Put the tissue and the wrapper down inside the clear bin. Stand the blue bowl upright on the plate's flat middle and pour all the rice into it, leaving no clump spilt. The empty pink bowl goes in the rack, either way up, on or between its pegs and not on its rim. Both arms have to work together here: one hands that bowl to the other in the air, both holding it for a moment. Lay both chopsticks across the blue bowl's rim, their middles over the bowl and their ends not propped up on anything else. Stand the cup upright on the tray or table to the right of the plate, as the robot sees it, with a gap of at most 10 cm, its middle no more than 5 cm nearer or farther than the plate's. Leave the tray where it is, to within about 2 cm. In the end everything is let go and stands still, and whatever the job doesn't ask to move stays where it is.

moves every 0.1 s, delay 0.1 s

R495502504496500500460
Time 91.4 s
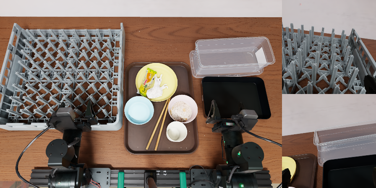C570 R576658297503510599599511495092 L445659298498512599599489503091

R489503507491499499460
R482504514484499499476
R480496518482501499493
R474495524477502498500
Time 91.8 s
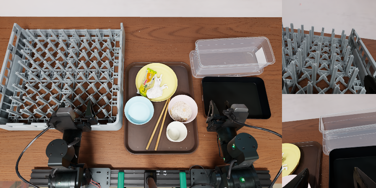C570 R569663299498527596600509500048 L445659298498512599599489503091

R470497528473503498500
R466499532469503498500
R464499534469503499500
R459497536469502500500
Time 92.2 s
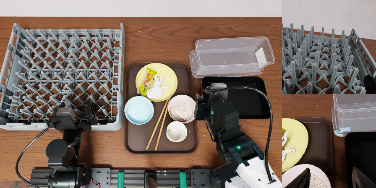C570 R558667307498564577600502501046 L445659298498512599599489503091

R455498536469501501500
R450498537469500503500
R447501537469499503500
R446503536469498504500
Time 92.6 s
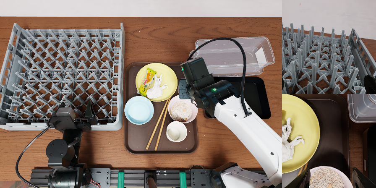C570 R544670319503593537600496501046 L445659298498512599599489503091

R446505535469498504500
R450514531474498504500
R454523527479498505500
R466530516488499504500
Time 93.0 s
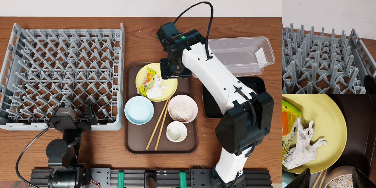C570 R531673329503600506600497504046 L445659298498512599599489503091

R475532510495500504500
R485519503498500503500
R490509502
R494506500
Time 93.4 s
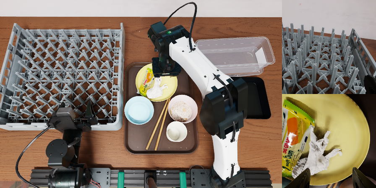C570 R526681332501600498600499505046 L445659298498512599599489503091

R494506500
R494506500
R495506500
R495506501
R497504501
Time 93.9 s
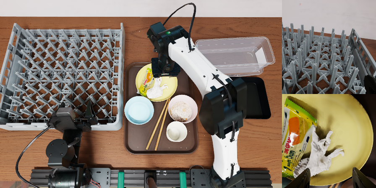C570 R525682332500600498600500504046 L445659298498512599599489503091

R498501501
R499499501
R499498501
R499498501
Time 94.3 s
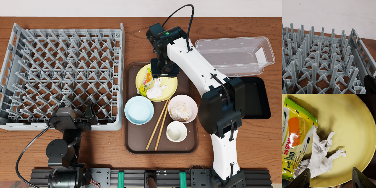C570 R524683331500600497600500504046 L445659298498512599599489503091

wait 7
R495509498
R489519497
R491530494
R497540489496501497500
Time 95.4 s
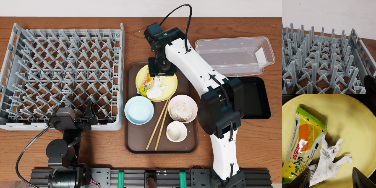C570 R521684334497600502600502505046 L445659298498512599599489503091

R504543489495502497500
R507543490495502497500
R507530490495501497500
R507519490495501497500
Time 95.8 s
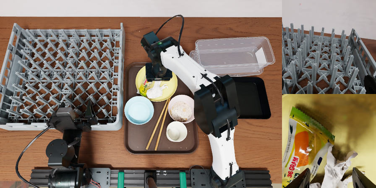C570 R519694333498600501600502504046 L445659298498512599599489503091

R506512492496500497500
R506510492497500498500
R506510493497500498500
R506510492497500498500
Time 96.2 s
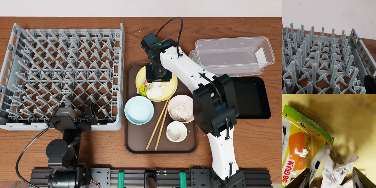C570 R519696332498600500600502504046 L445659298498512599599489503091

R505508494498500498500
R503505496
R502503498
R502503498
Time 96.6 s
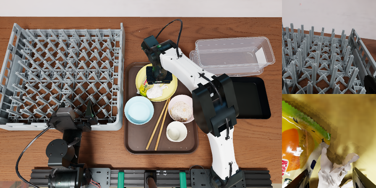C570 R520697331499600499600501504046 L445659298498512599599489503091

R502503498
R502502498
R502502498
R502502499
hold
R499499502
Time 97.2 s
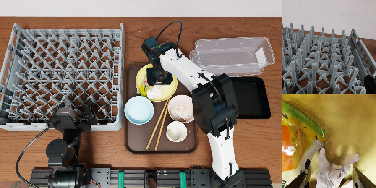C570 R521698330500600498600500504046 L445659298498512599599489503091

R499498502
R499499502
R499499502
R499499502
R499498502
R499498502500500500462
R499498502500500500462
R499499501500500501478
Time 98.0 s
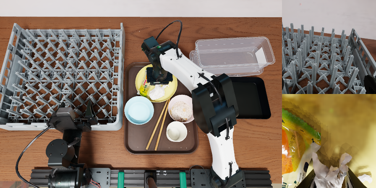C570 R521698330500600498600500504030 L445659298498512599599489503091

R499498502501500501479
R499498500500500501479
R500498500
R500498500
R499498501
R499498501
R499498501
R499498501
R500498501
R500498501
R500498501
R499498501
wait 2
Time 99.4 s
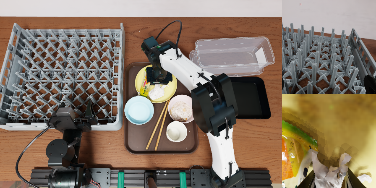C570 R520698331500600498600500504030 L445659298498512599599489503091

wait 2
R498492505502500500490
R496484509503500501490
R497467510504500502490
R499455508504500502490
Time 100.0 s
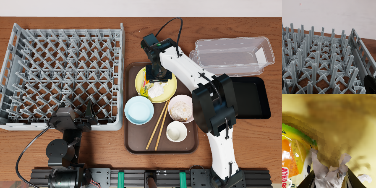C570 R519695332499600500600501504030 L445659298498512599599489503091

R506443508506505503490
R512434510509511505490
R514428507510517506490
R512425505511521507490
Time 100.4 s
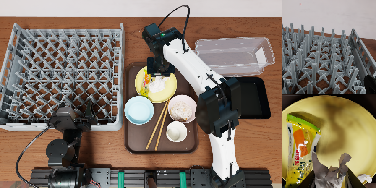C570 R521681334498600502600502499030 L445659298498512599599489503091

R523435508511527508490
R537447513510533508490
R557467519507539507490
R566481522505541505490
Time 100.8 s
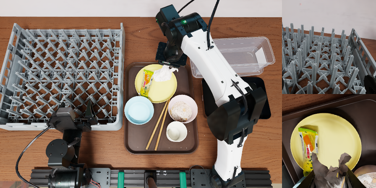C570 R529663337492599513596511474030 L445659298498512599599489503091

R568491520503541505490
R566496519502541505490
R566498518502541505490
R565498519502541505490
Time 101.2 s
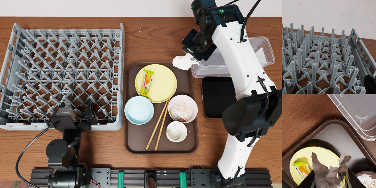C570 R552661344494598518576516436030 L445659298498512599599489503091

R565498522502541505490
R565500525502541505490
R565509522500540505490
R564514521498540505490
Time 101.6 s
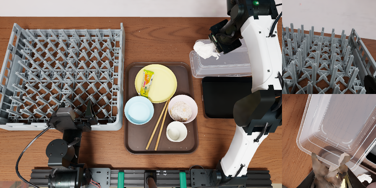C570 R574658352498597524542523412030 L445659298498512599599489503091

R551533515493532504490
R538551512488525504490
R521563504485515503490
R510566502485508502490
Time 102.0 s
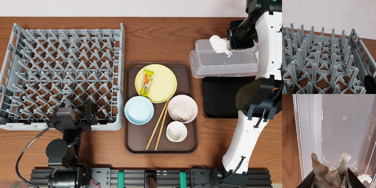C570 R591671357500599515509515402030 L445659298498513599599489503091

R505556499489504501490
R505547500493503500490
R505542499495502500490
R506545496493502500490
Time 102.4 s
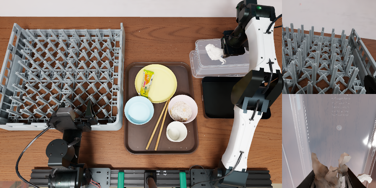C570 R591684358499600508508508401030 L445659298498513599599489503091

R505538493493502500490
R505528493494502500490
R504517493496502499490
R504513495497502499490
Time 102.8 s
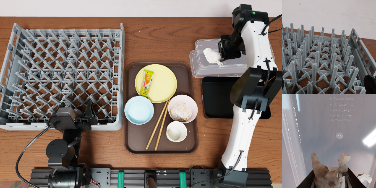C570 R592691358498600505507505400030 L445659298498513599599489503091

R504512494497502499490
R504510495497502499490
R504508496497501499490
R504505498
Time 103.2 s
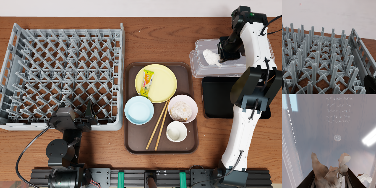C570 R592693357498600504506504400030 L445659298498513599599489503091

R503505498
R503503499
R502499500
hold
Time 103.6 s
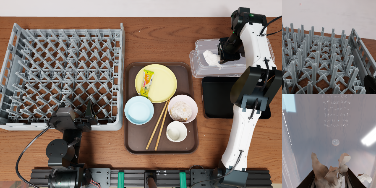C570 R593694357499600502506503400030 L445659298498513599599489503091

hold
hold
hold
hold
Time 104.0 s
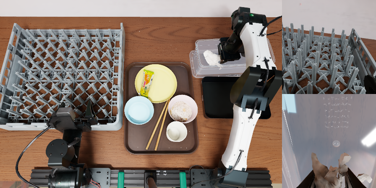C570 R593694357499600503506503400030 L445659298498513599599489503091

hold
hold
hold
R500500500500500500515
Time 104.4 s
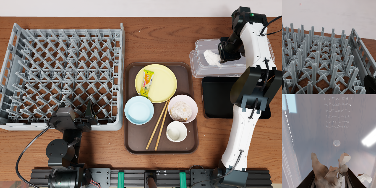C570 R593694357499600503506503400030 L445659298498513599599489503091

R500500500500500500515
R500500500500500500512
hold
hold
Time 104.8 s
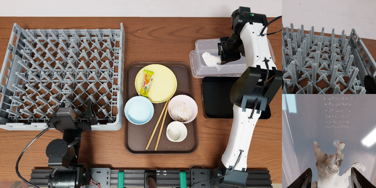C570 R593694357499600503506503400043 L445659298498513599599489503091

hold
R500481499503500500500
R499463499506500499500
R493437503512499498500
R486412508518497497500
R485406504519497497500
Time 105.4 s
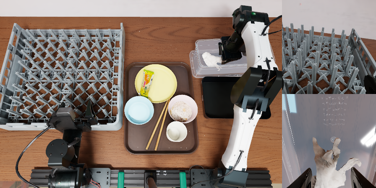C570 R593689357499600504506504400043 L445659298498513599599489503091

R486413499518497497500
R466438489512487497512
R448461480505478497512
R429479475500469496505
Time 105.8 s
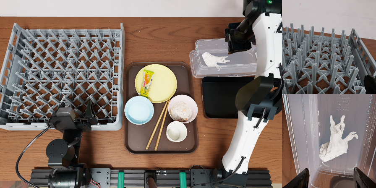C570 R588667356502598518512517402052 L445659298498513599599489503091

R422487475499463496500
R423489474499462496500
R426486473500461496500
R427485473500461497500
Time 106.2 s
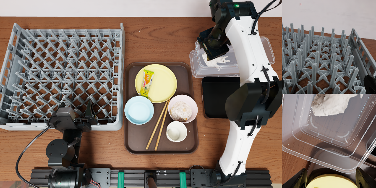C570 R560667347499599511550510414054 L445659298498513599599489503091

R426485471500461497500
R428489470499461497500
R429491471499461497500
R432499475498461497500
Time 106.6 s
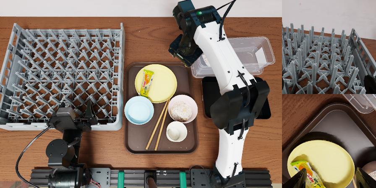C570 R538667340498600507577506437054 L445659298498513599599489503091

R434510479498460497500
R445529483496466496500
R454538487495471497500
R471536495498481498500
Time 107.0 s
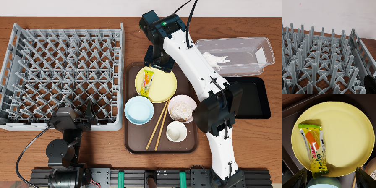C570 R517672333500600502595501469054 L445659298498513599599489503091

R480532503500488500500
R490518500500493500500
R495512496499495499500
R496508495499496500500
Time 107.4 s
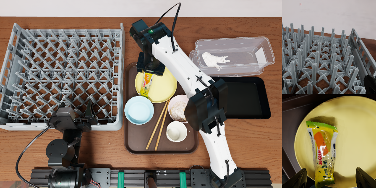C570 R512680334500600502598500479054 L445659298498513599599489503091

R496506495500497500500
R496505495499497500500
R496502495499497500500
R496500496
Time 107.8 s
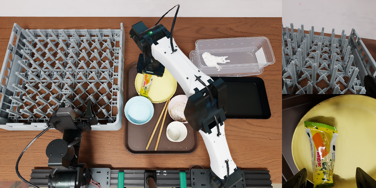C570 R512682334501600501598500480054 L445659298498513599599489503091

R497500497
R498500498
R499498500
R499498500
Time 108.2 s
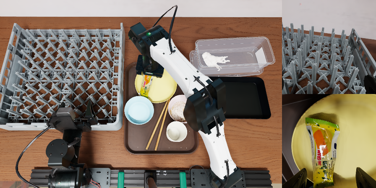C570 R511682333501600500598499482054 L445659298498513599599489503091

R499498500
R499498500
R499498500
R499498500
R499498500
R499498500
R499498500
R497506501
R494514503501501501500
R495522502
R496527500498502499500
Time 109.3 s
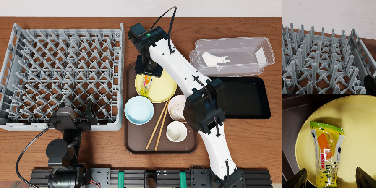C570 R510684335499600503598501482054 L445659298498513599599489503091

R499530498497502498500
R500534498497503498500
R503538496496503497500
R503538495496502497500
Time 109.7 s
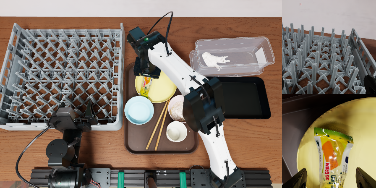C570 R508691336498600504598503482054 L445659298498513599599489503091

R503529495496502497500
R504521495496502497500
R503515497497502498500
R503514497497502498500
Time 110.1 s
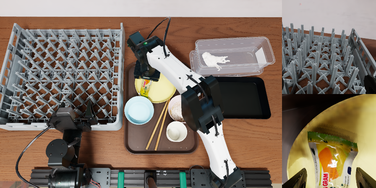C570 R509694335499600503598502482054 L445659298498513599599489503091

R503514497497502498500
R503514497497502498500
R503512497498502498500
R502508498
